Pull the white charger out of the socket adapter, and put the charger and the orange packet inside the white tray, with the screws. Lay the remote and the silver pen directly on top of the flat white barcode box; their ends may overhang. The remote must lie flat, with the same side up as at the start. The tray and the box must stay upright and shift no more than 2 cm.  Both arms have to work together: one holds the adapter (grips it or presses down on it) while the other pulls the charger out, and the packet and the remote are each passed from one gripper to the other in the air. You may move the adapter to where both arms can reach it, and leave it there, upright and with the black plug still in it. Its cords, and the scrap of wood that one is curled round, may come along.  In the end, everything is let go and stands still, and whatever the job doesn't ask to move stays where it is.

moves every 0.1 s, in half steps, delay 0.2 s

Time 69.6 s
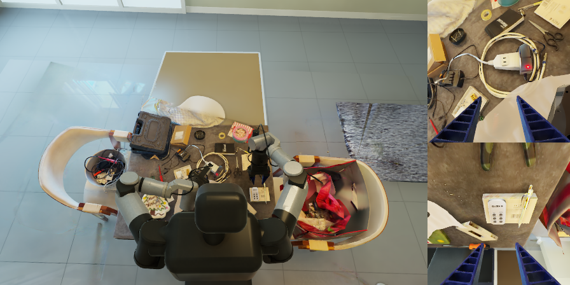C562 R558823353500591458600500501047e579736332 L480812366520574565579527445054e404745326

hold
hold
hold
hold
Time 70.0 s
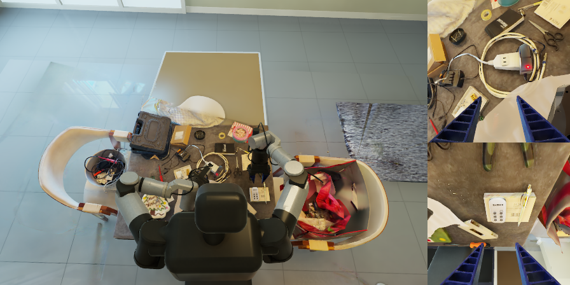C562 R558822354500591459600500501047e579735332 L480812366520574565579527445054e404745326

hold
hold
hold
hold
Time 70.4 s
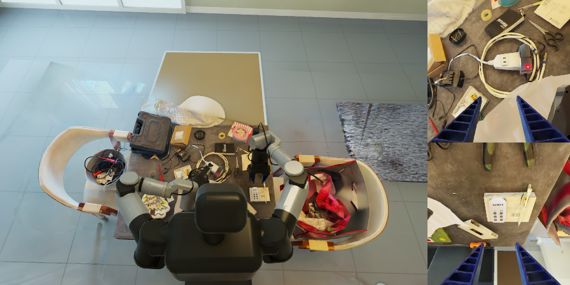C562 R558822354500591459600500501047e579735332 L480812366520574565579527445054e404745326

hold
hold
hold
hold
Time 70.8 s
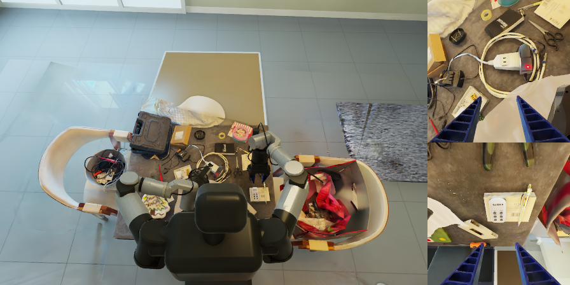C562 R558822354500591459600500501047e579735332 L480812366520574565579527445054e404745326

done
